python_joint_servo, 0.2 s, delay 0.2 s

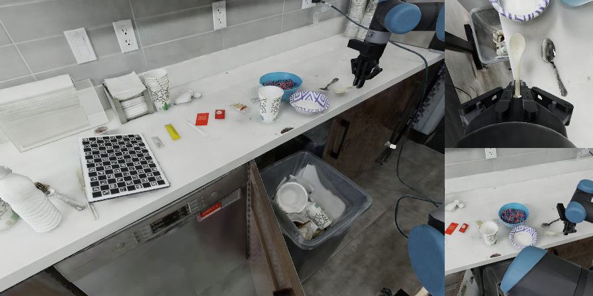R joints -224 -52 67 -103 -86 -124, 631 -396 61, 1 9 -100, 98 -18 0, 11. Camera 158 505 507, 66 -37 -65, -53 -85 -6
arm.servo_j([-3.908, -0.901, 1.171, -1.791, -1.495, -2.160])
arm.gripper.move(0.011)

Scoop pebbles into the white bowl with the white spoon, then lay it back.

arm.servo_j([-3.878, -0.878, 1.111, -1.763, -1.531, -2.129])
arm.gripper.move(0.000)
